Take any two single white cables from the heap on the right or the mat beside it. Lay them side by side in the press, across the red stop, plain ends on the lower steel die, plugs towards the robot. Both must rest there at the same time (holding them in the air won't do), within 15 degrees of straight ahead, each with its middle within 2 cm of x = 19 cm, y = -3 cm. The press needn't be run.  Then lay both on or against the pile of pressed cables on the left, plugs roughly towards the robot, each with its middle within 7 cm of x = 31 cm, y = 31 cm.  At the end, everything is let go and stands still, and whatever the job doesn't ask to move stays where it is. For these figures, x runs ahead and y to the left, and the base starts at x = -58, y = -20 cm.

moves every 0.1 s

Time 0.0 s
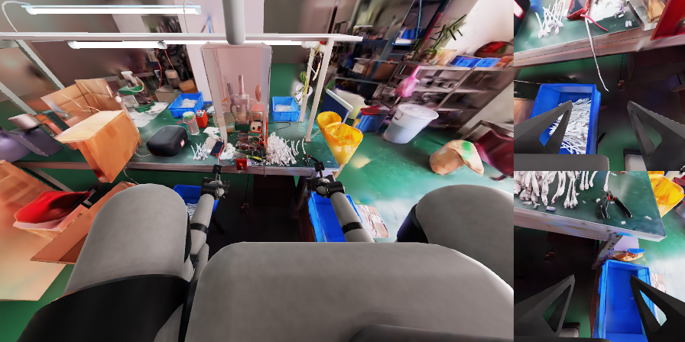C546 R584657381512567574598480503089e574604264 L443661380486569571597523497089e454604265

R500492498 L506493500500501498495 B500500501
R504481497 L514486501500502496494
R504478495 L522477501500502492482
R504482494 L526474500499503491486
R504487494 L524478500500503492494
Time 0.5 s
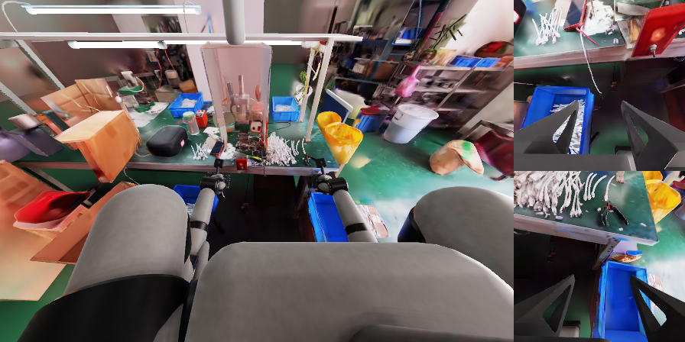C546 R583649380510566574598480504089e576604262 L450651381493570571599515495069e454604265

R505486495 L526482500500502493487
R506485495 L531482500499502493487
R506484495 L534479502500502493493
R506485495e497503496 L538482506501502495492
R505486495e496503496 L538486508501500498492e526503509
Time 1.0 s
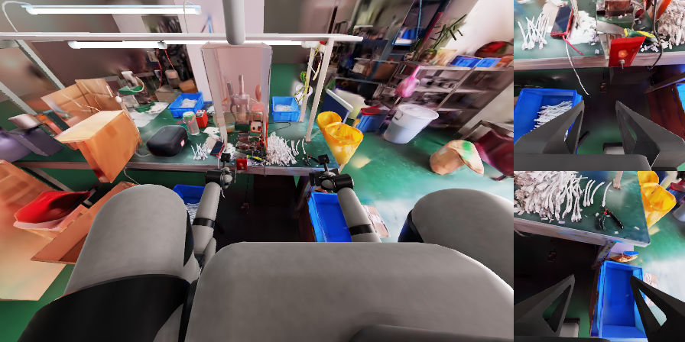C546 R584642378511566574598479503089e577605260 L464644381501571570600506493049e459605266

R504488496 L539487509e530502510
R502493498 L540489511502499500495
R504497499 L538493511502499502495
R504499499 L538496511501498503500
R504499499 L537495512502498503500e536496511
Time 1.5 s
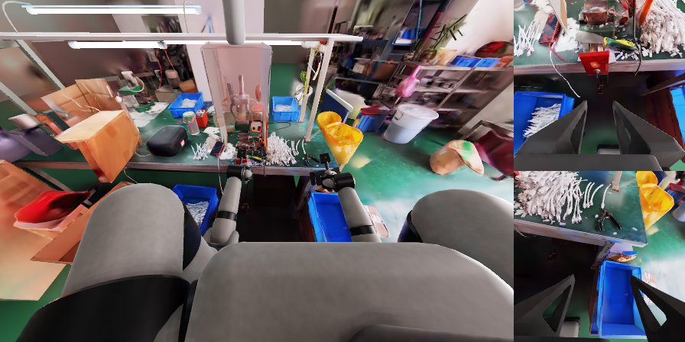C546 R584640377511566574598479503089e576605259 L481641386495570571599510496041e473605271

R504498500 L539493514503499503500e539494511
R504499500 L542495513502499501500
R502499500 L543500510501499501492
L538496512502498503492
L537492513503498503500e535485512
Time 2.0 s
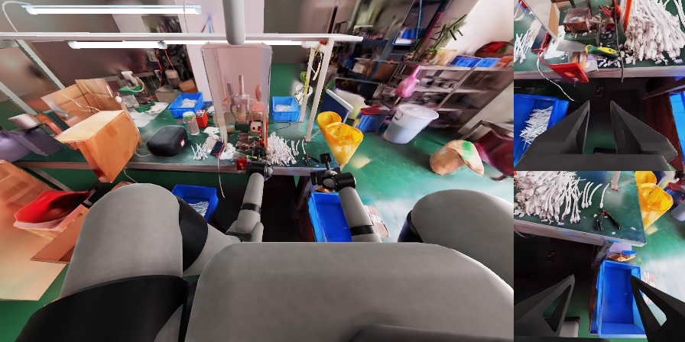C546 R585639377512566574598479502089e576605259 L499641391489568572599516500033e488600277

L525491510e530489506
L524494507501500500500
L522503504500500501500
L520501505500499502500
L516495507e520488505
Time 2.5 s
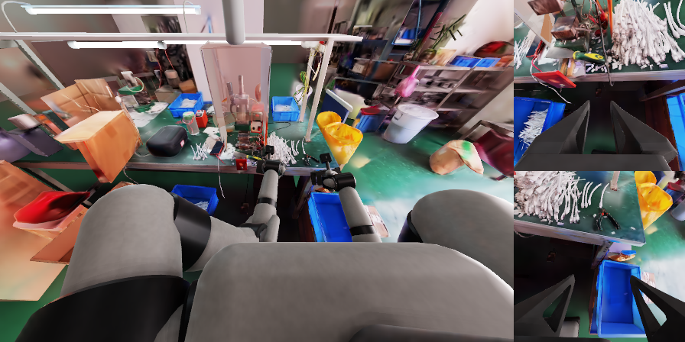C546 R585639377512566574598479502089e576605259 L510640394486567572598520501033e498595280

L513492507502499501500e520489504
L513496504
L511503500500500499495
L506503501500499500495
L508500502
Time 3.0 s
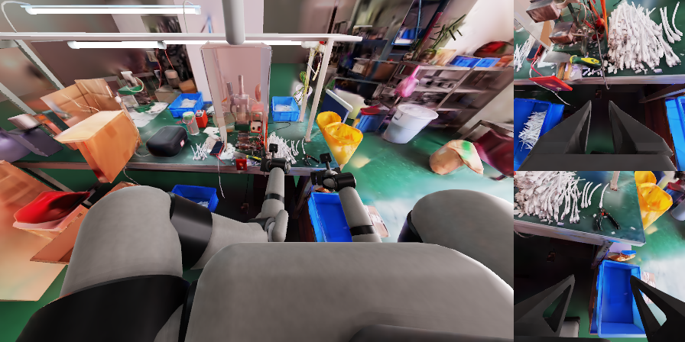C546 R585639377512566574598479502089e576605259 L514640395485567573598520501028e503592282

L508496503502499501500
L507495504
L505496504
L502496503
L501496502e505497500
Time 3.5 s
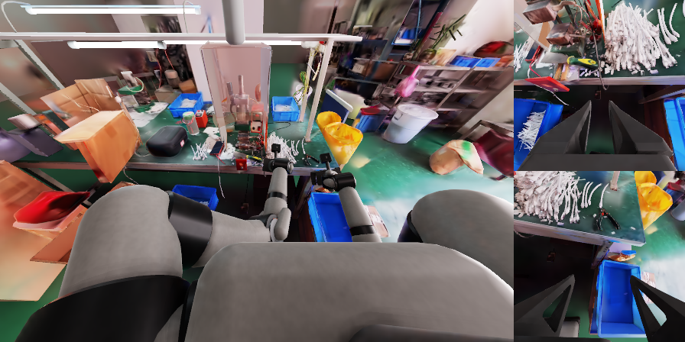C546 R585639377512566574598479502089e576605259 L517639396484566573598521502028e504590283

L500496502e505498500
L503498501
L502501500
hold
hold
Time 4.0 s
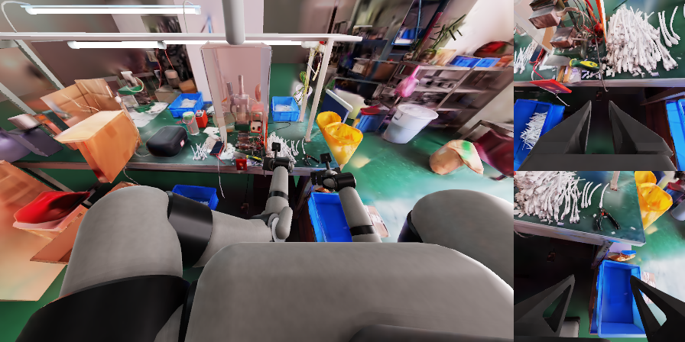C546 R585639377512566574598479502089e576605259 L517638397483565574598522503028e505590284

hold
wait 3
B505500498
B510500495
B514499493
B517499493
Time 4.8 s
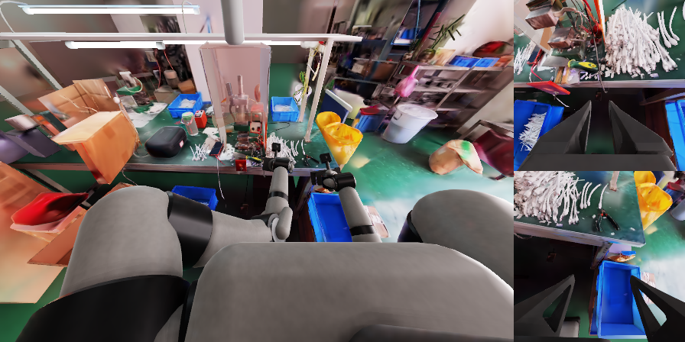C546 R582640381512566574598479503089e574606263 L514640400483566574598521503028e503591287

B518499492
B519499493
B519499493
B519498492
B519498492
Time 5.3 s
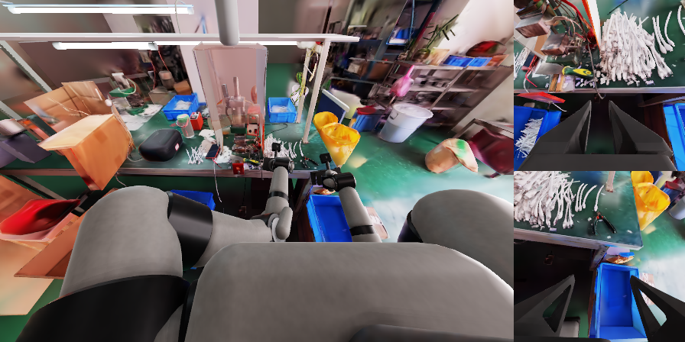C546 R585641378511566574598479503089e578607260 L517640397483565574598521504028e507591284

B519498492
B519498492
B518498492
B518498492
B518498492
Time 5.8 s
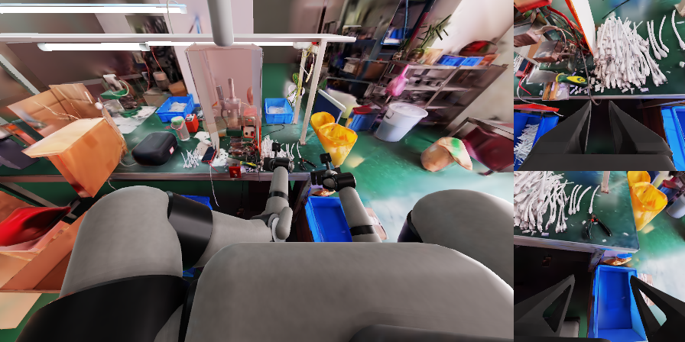C546 R587639380512566574598479502089e579605262 L519638400484565574598521503028e508589287

B519498492
B519497493
B519497493
B519497492
B519498492
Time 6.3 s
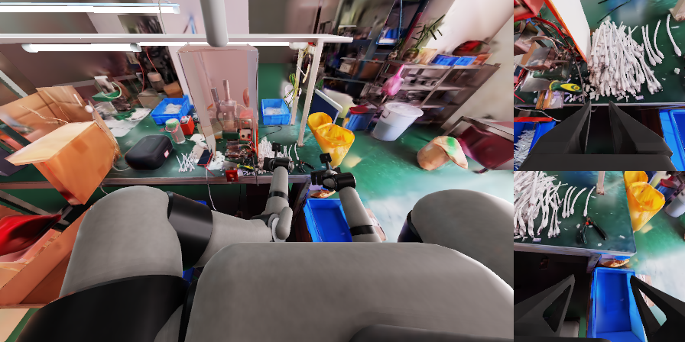C546 R585640380512566574598479503089e577605262 L517639399483565574598521503028e506590286

B519498492
B519498492
B519498493
B518498492
B518498492
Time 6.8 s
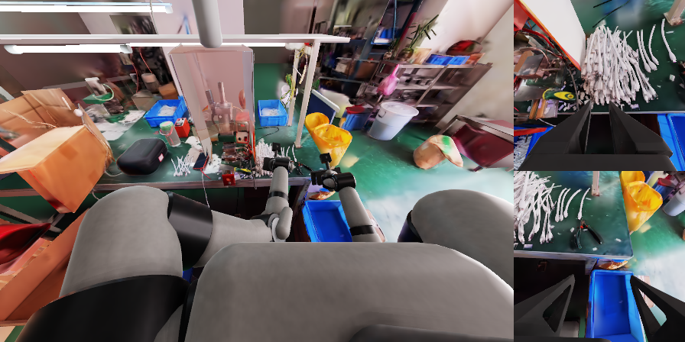C545 R585641380512566574598479502089e576607262 L517640400484565574598521502028e505591287

B518498492
B519498492
B519498492
B519498493
B519498492
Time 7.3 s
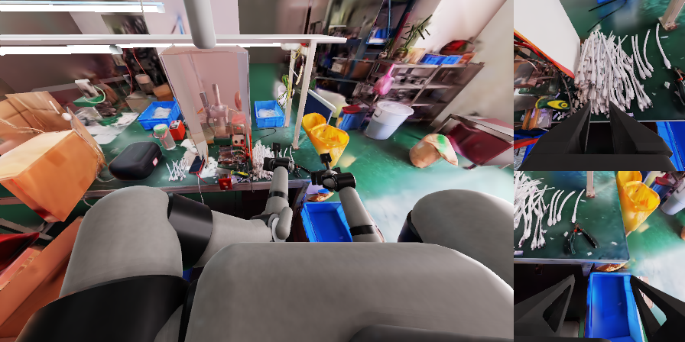C546 R586640382511566574598479503089e579605264 L518639401483565574598521504028e508590288

B519498492
B519498492
B519498492
B519498493
B519498492
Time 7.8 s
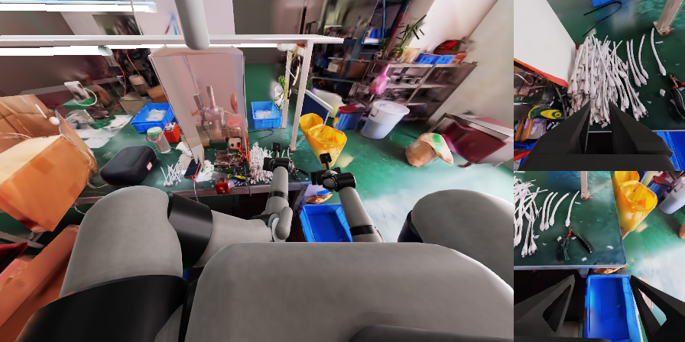C546 R582640376512566574598479503089e575606259 L514639396483565574598521503028e504590283

B519498492
B519498492
B519498492
B518498493
B518498493
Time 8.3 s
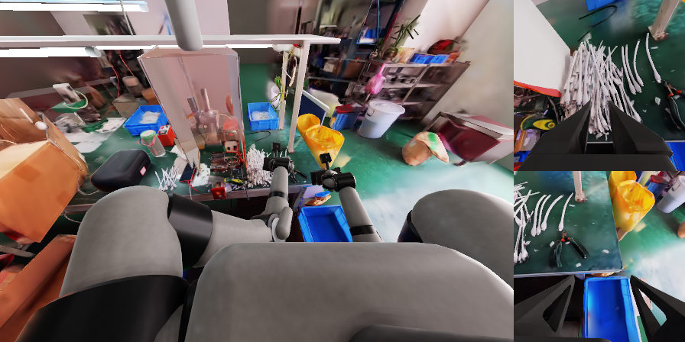C546 R587640378512566574598479503089e579606260 L518639397483565574598521503028e508590284

B514498495
B509498497
B505498498
hold
hold
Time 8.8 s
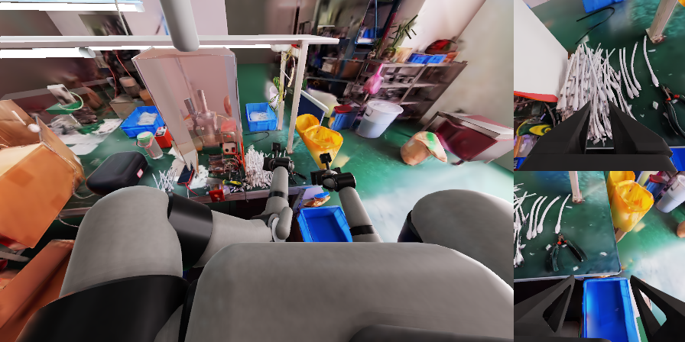C547 R581640376511566574598479504089e574606258 L513640394483565574598521504028e503590281

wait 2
L500503501
L500505503
L499507503
L500504504500499501500
L500503505
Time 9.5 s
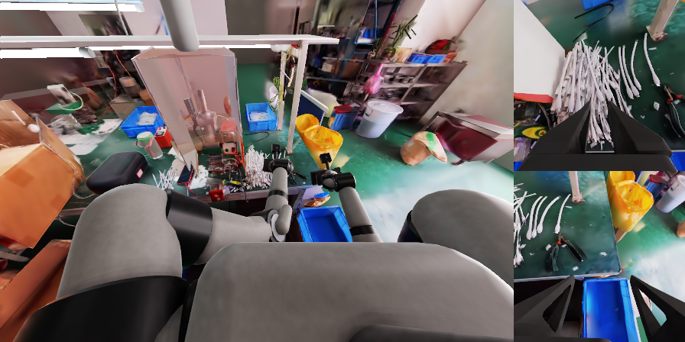C547 R581640376511566574598479504089e574606258 L513643395484566573598520504028e503589283

L499503505
L496502505
L497502505
L497502504500498501500
L498503504
